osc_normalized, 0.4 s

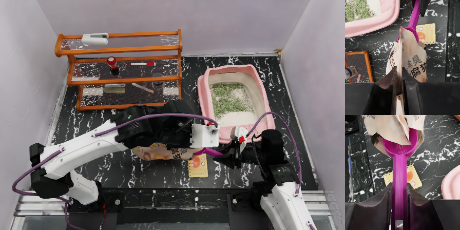R 139 -145 137, 28 93 -26, 94 -32 -11, 20. L 141 -28 279, 25 -62 -75, -94 5 -35, 6. Camera -166 10 934, 51 1 -86, 0 -100 -1

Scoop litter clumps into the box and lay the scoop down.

[0.018, -0.066, -0.004, 0.014, -0.012, -0.039, 1.00, 0.000, 0.000, 0.000, 0.000, 0.000, 0.008, 1.00]
